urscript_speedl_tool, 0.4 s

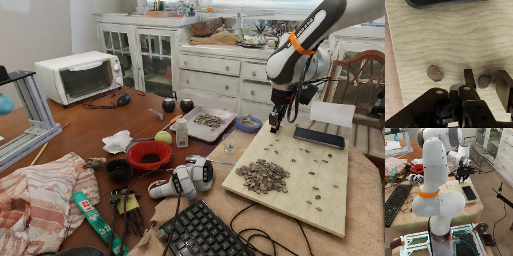R 319 450 754, 0 100 0, -61 0 -80, 27. Camera 501, 0 51 86, 100 0 0

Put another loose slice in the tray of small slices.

speedl(in_tool([-0.001, 0.002, 0.000, 0.00, -0.01, 0.00]), a=5)
rq_move(255)
